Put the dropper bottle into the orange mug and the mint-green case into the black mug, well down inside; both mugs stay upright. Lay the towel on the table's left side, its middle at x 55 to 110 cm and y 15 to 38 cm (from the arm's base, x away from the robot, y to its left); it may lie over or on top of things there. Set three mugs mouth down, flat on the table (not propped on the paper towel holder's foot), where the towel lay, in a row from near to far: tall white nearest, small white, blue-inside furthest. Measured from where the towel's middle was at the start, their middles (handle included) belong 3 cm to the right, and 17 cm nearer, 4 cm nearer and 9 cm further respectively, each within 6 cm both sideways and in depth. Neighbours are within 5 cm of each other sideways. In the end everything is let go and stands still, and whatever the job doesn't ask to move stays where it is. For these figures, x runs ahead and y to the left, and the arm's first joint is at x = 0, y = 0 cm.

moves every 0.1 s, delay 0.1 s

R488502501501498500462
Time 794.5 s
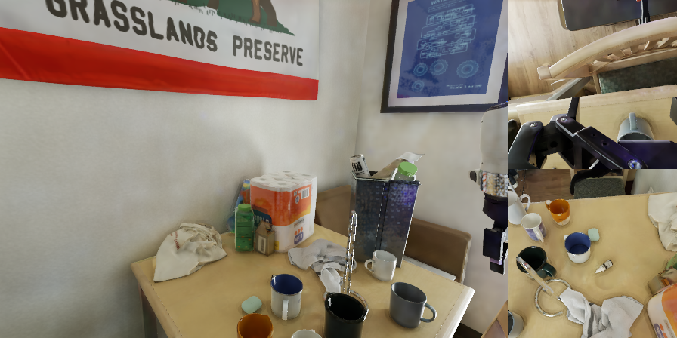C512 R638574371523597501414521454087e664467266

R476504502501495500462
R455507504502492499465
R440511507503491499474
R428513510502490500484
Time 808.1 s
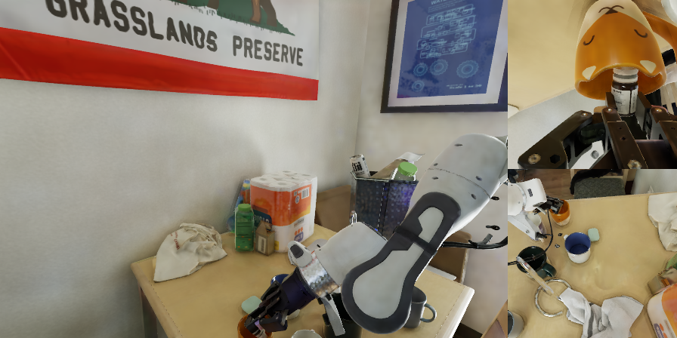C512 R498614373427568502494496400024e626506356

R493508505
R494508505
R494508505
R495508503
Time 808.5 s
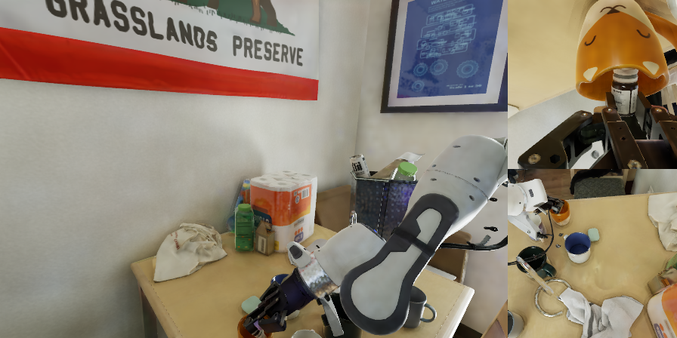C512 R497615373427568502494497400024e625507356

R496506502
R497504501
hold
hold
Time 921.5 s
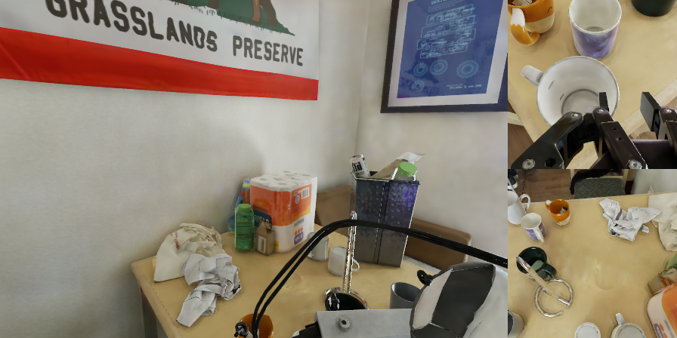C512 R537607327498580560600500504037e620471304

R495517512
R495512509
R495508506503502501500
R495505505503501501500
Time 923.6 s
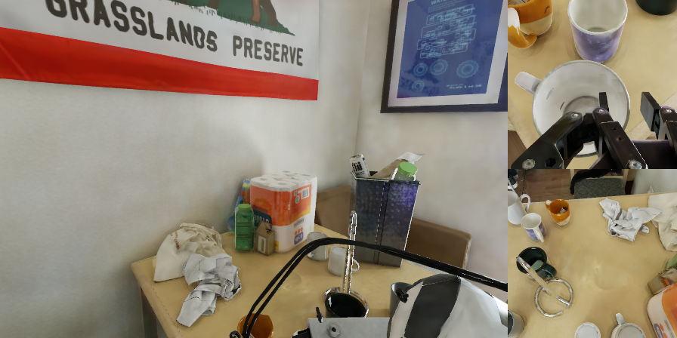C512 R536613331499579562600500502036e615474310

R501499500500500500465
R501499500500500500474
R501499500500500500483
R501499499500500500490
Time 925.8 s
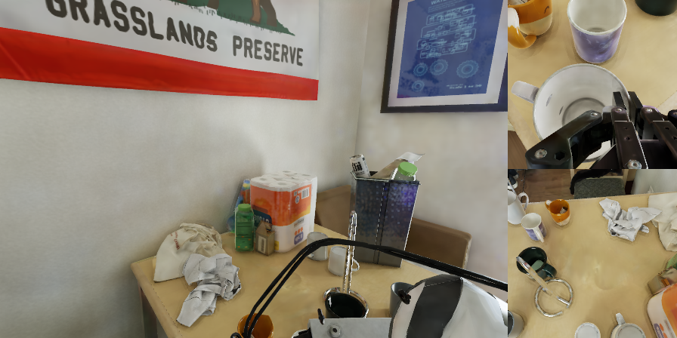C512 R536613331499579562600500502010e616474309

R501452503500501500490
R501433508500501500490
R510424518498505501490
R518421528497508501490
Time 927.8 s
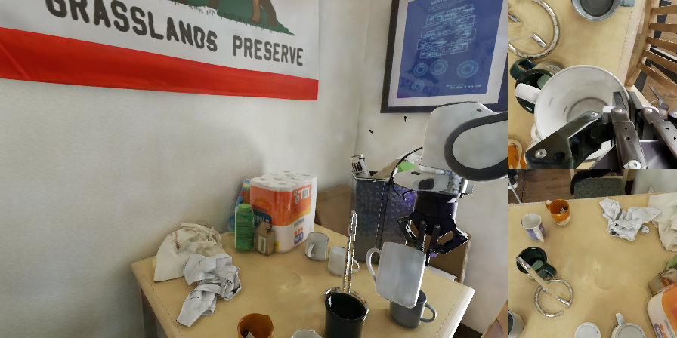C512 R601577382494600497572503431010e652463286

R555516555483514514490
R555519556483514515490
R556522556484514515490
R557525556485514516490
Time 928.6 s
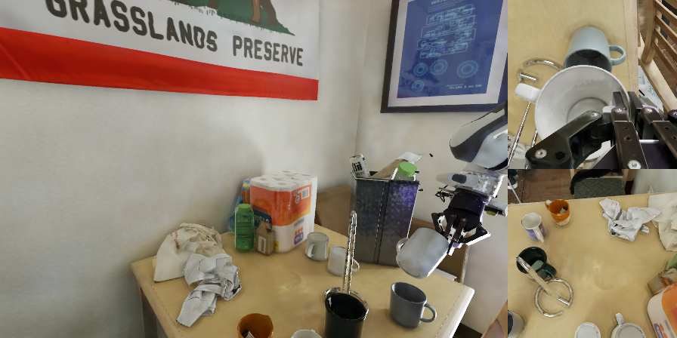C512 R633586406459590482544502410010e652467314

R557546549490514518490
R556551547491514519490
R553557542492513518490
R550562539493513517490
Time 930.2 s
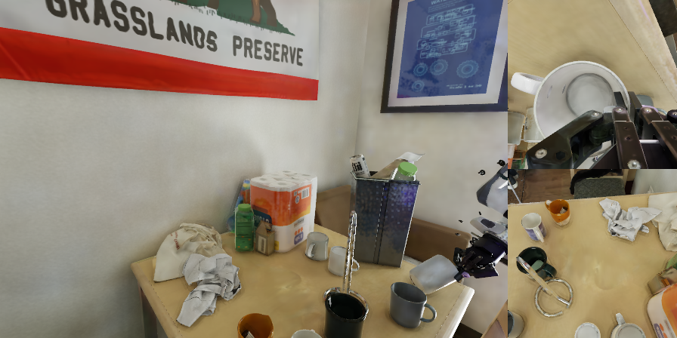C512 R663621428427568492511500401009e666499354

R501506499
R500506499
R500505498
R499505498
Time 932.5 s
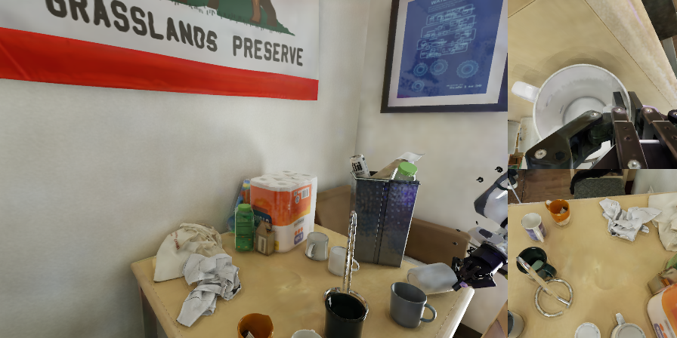C512 R662629427426567490512499401010e668504357

R506497502500500499521
R504495503500501500512
R502494503
R501495501
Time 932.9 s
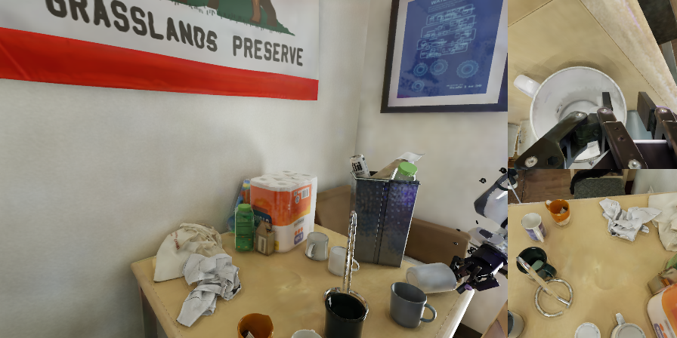C512 R663630428427568490513500401031e669504357

R499496500
R498496499
R498496499
R498496498
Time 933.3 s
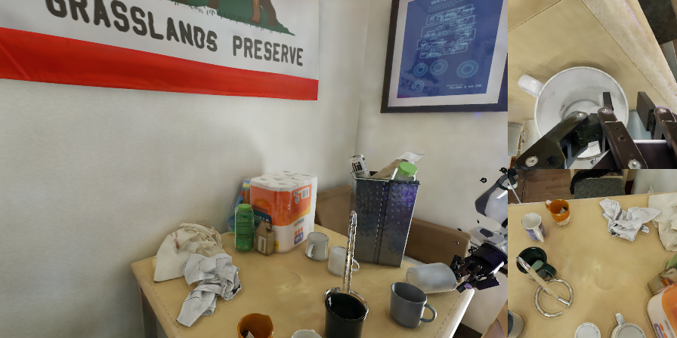C512 R664629428427568491512500401030e669504357

R499497498
R499497498
R499497498
R499497499
R500497499
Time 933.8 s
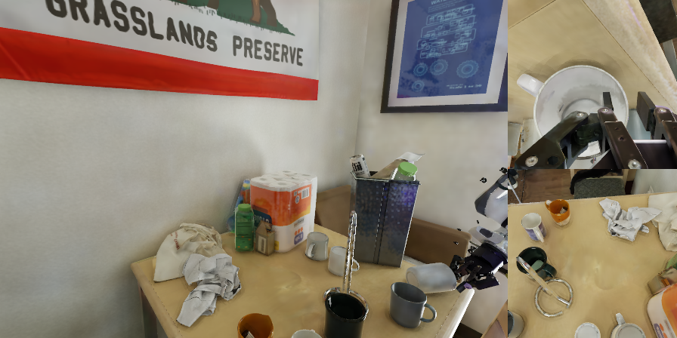C512 R664629428427567491512499401030e669504357

R500498499
hold
hold
hold
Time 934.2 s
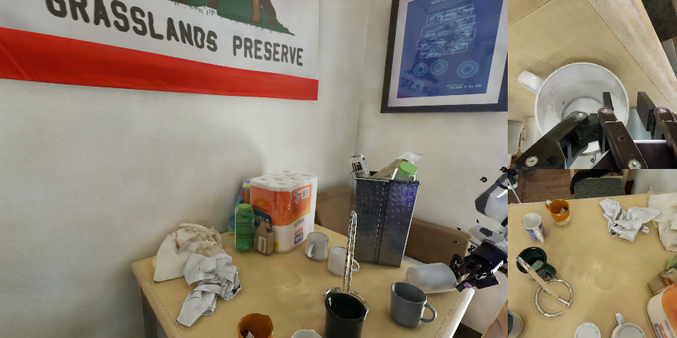C512 R663629428426567491512499401030e669503356

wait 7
R509492501
R517485502
R526472503501500497500
R533462505501500494500
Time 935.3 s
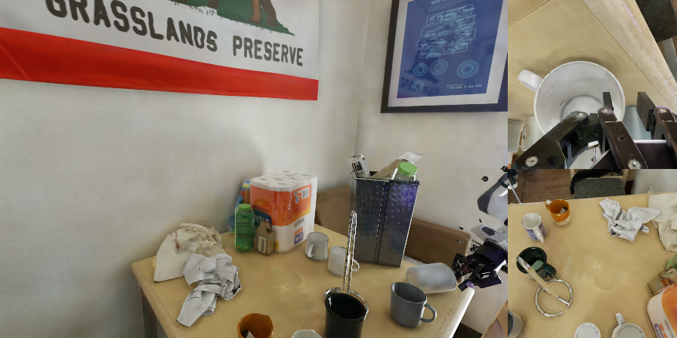C512 R666627428427567491511499401030e670502355

R522460505502501486500
R508462504503501480500
R490470501503501475540e468452466
R477477498503501472540e462452463
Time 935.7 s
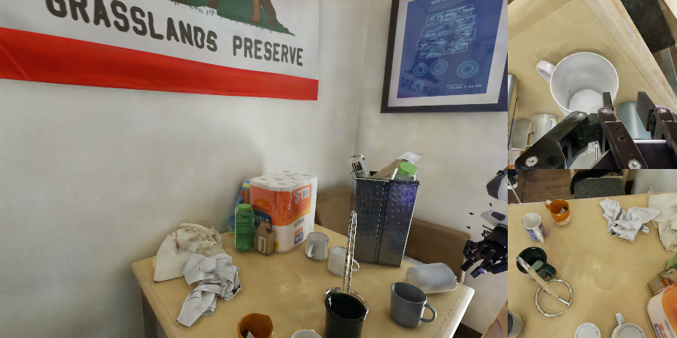C512 R674615430435576494510500401031e668494350

R470484497504502472540
R468487496504502472540
R469491496505502472537
R470493497505502472528
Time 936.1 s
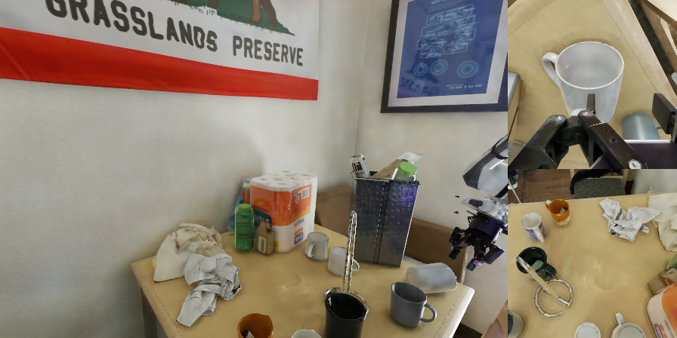C512 R665610430459591496509500400063e657483341

R470496499505502472520
R470498501505502472511
R469501504505502473500
R468503507505502473500
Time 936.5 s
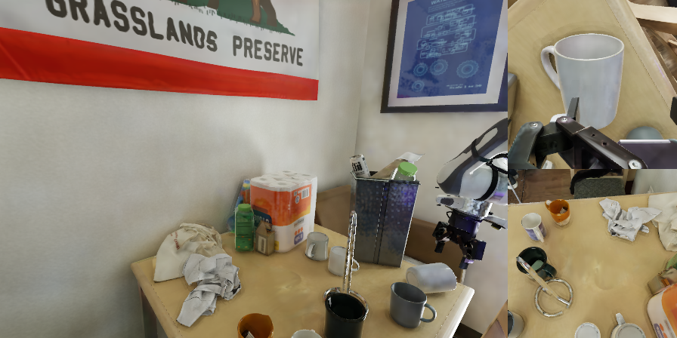C512 R655609429486599499508500400087e647477334

R467505510505502473500
R467507513505502473500
R468511517505501473500
R470516521505501472500
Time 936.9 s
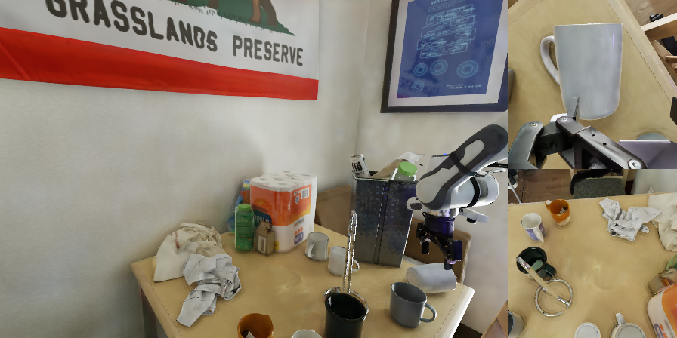C512 R644609428513599500507499400087e637477332

R474520524504500473500
R477521527503501473500
R483519528502501476500
R487517529502500478500
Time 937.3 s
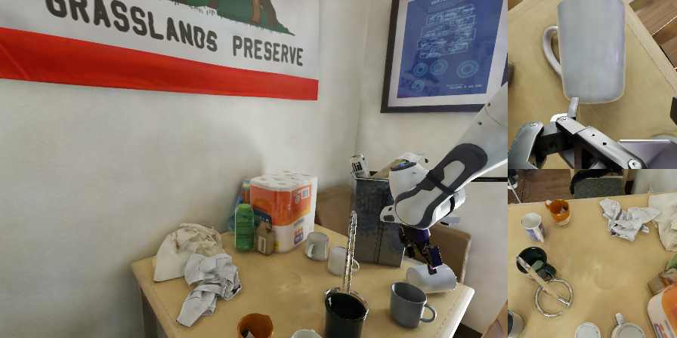C512 R635613429535593501506499400087e625482333

R493512527502500484500
R497507524503500489500
R499503520503499493500
R500500517502499495500
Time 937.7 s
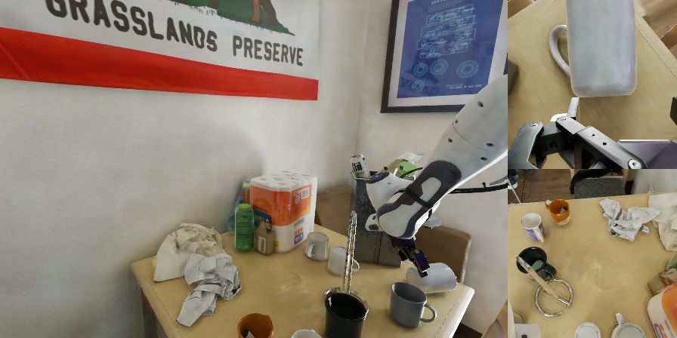C512 R633617432547588501506498400087e617488337

R499499514502499496500
R498499513502499497500
R497501511501499497500
R497503507
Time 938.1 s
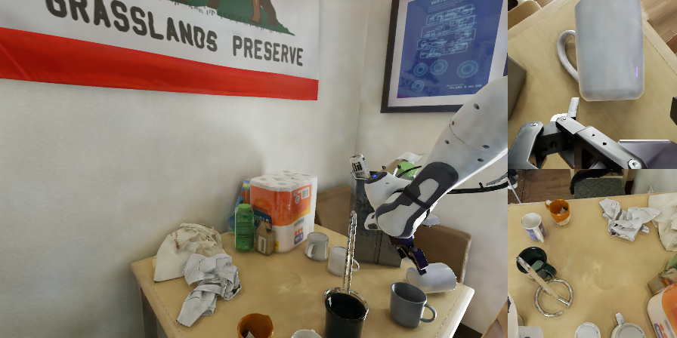C512 R633616435549587503506499400087e616489337

R498503504
R500502502
hold
R501498499
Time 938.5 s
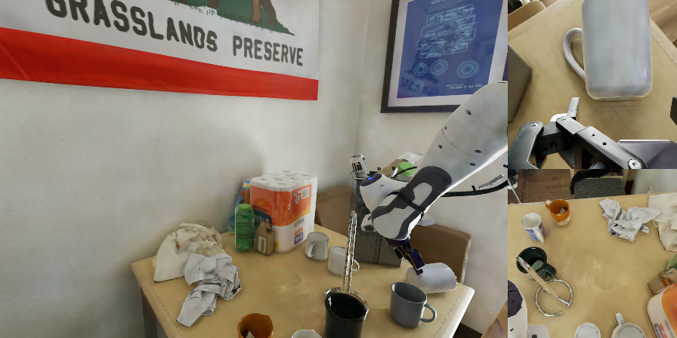C512 R633617436551586503507500400087e614492338

R501498498
R500498498
R499498498
R499499497
R499499497
R499499497
R499499497
R504509496500498499500
R509519495501496496500
R515528496501496496500
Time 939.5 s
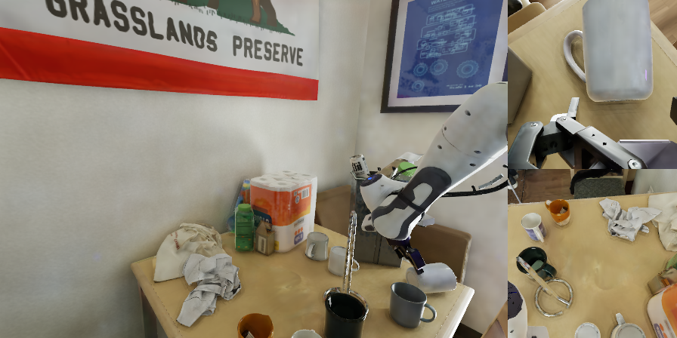C512 R634618436552586503507499400087e614492339

R517536499501497497500
R518536503502498498500
R518534507
R516529508
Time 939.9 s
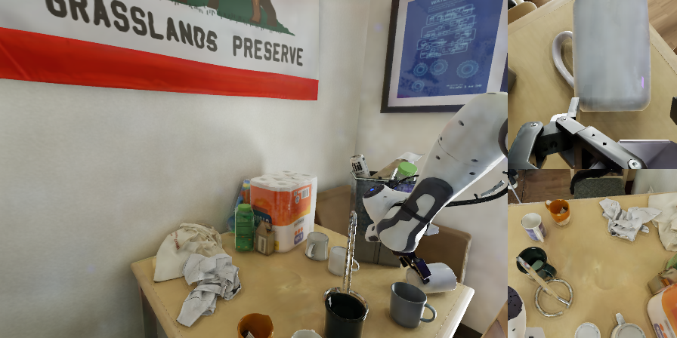C512 R638626434554584503509498400087e613495340

R514525509
R510518507
R507514506
R504510506
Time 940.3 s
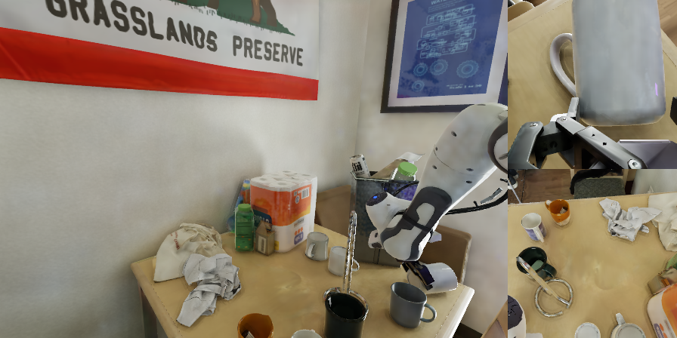C512 R641630434555584504510498400087e612497342

R503509506
R503508506
R503508506
R503508505
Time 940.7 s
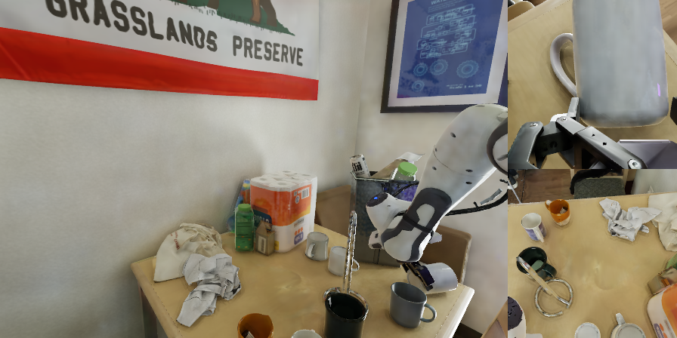C512 R641630435554584504510499400087e612498343

R502506504
R501503503
R500500503
R499498503
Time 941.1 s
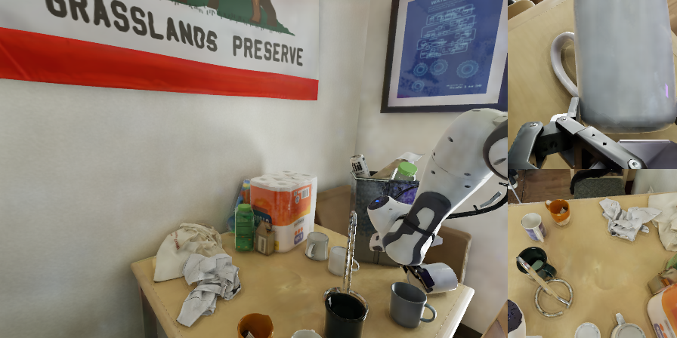C512 R642632435554584505510500401087e612499344

R499498502
R499498501
hold
R500499499499500500460
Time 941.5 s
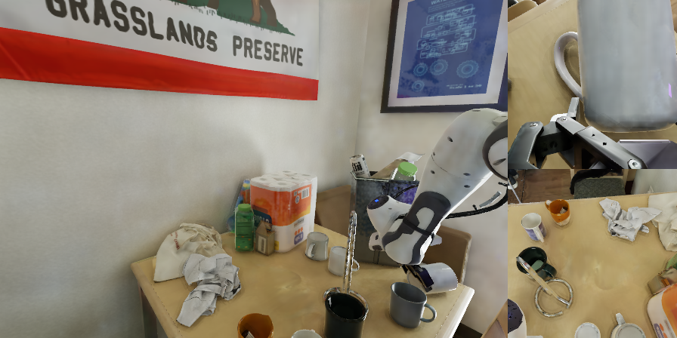C512 R642632436554584506510500401087e612499344

R500499499499500500460
R500499499499500500460
R500499499499500500460
R500499499499500500460
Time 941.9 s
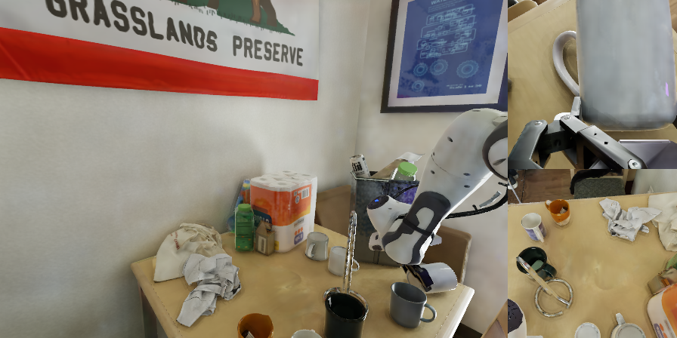C512 R642632436554584506510501401083e612499344

R500499499499500500460
hold
hold
hold
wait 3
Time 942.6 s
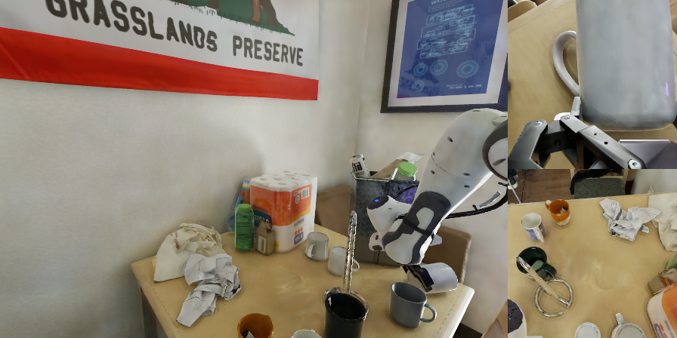C512 R642632436554584506510500400083e612499344

hold
hold
R499487500
R499474500
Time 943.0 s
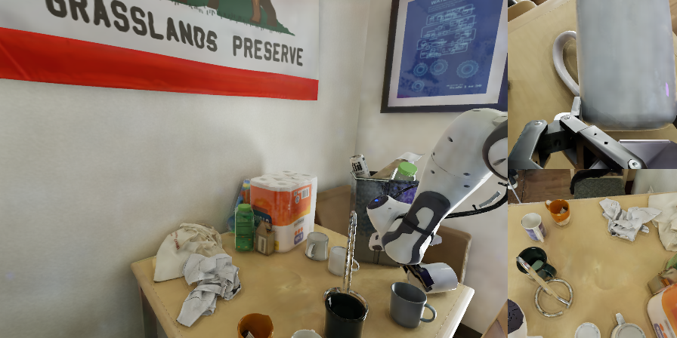C512 R642632436555584505510500401083e612499344

R496463496500503506490
R494455492500507511490
R491457488500510518490
R489463484499512522490
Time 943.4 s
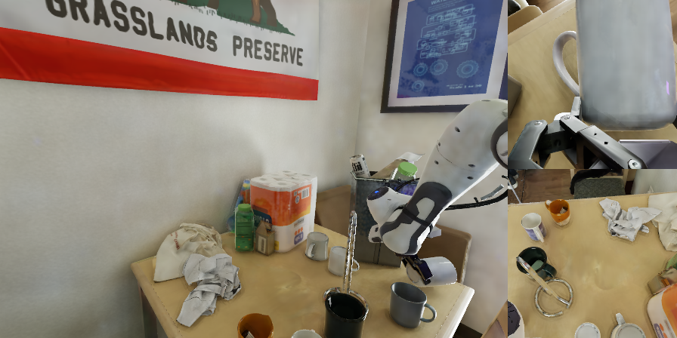C512 R641625437552586504507500400083e615495342

R487472482499513525490
R484478481500513526490
R481482484501513527490
R479483486502512527490
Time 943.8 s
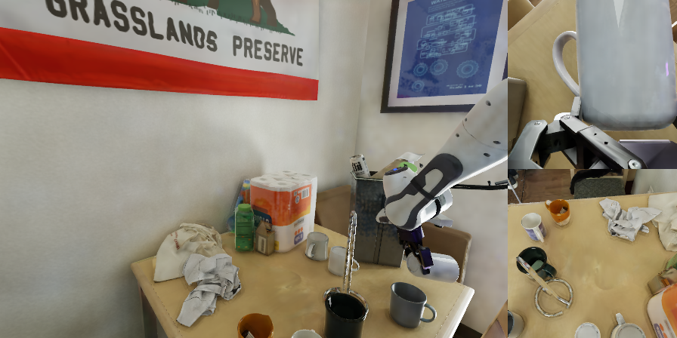C512 R638617436532595498494500400083e624487340

R478483490503512526490
R478483493505512526490
R478483496507512526490
R478484497508512525490
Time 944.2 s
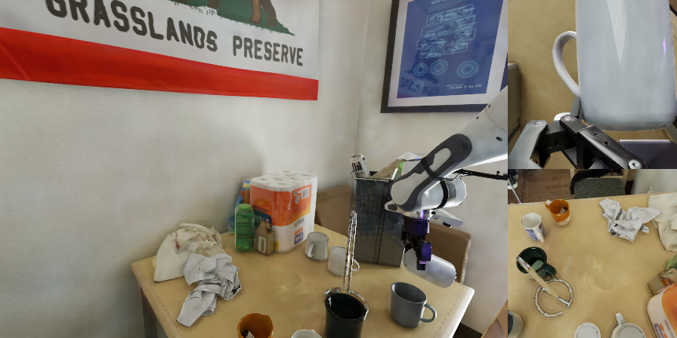C512 R633613435507600496482498402083e632483338

R479484498508512525490
R479485499509512524490
R480485500510512523490
R481486500510512522490
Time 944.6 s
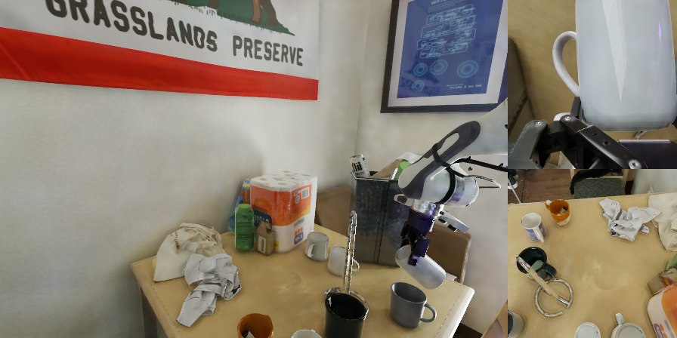C512 R626610436481598503472497404083e638480336

R481486499510511522490
R482487499511511521490
R484488499511511520490
R486489498511511518490
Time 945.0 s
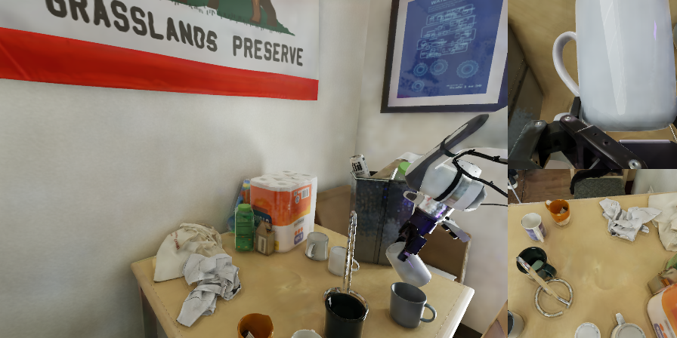C512 R619607438459590514463497407083e642479336

R487491497510510517490
R487492496510510516490
R488493495510509515490
R488494493509509515490
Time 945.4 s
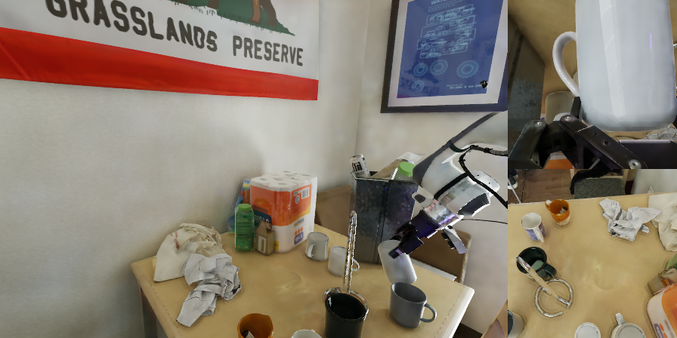C512 R612605440443578526456499410083e644478336

R488496491509508515490
R488497490509507515490
R489500489508507515490
R490502489508506514490
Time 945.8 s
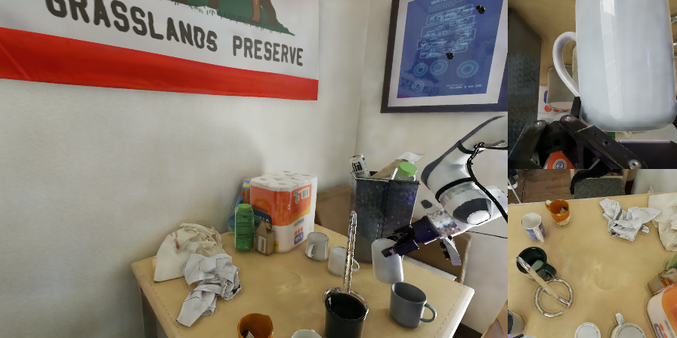C512 R607603440433564537451500413083e646478336

R491507488506506512490
R492511488505505510490
R495518488503504507490
R497523489502503505490
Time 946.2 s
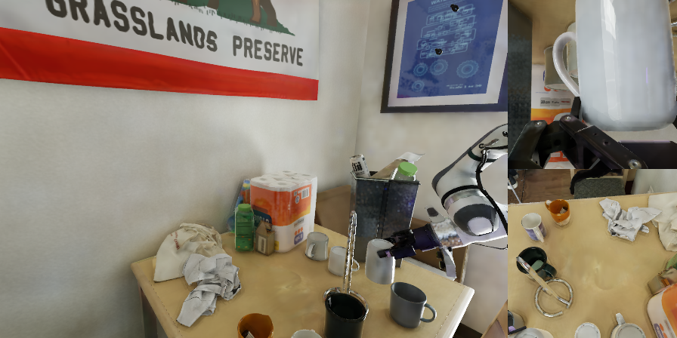C512 R603603439427552544448501414083e647479337

R501520491501503503490
R503516492500503502490
R504510493499503501490
R503506494499503500490
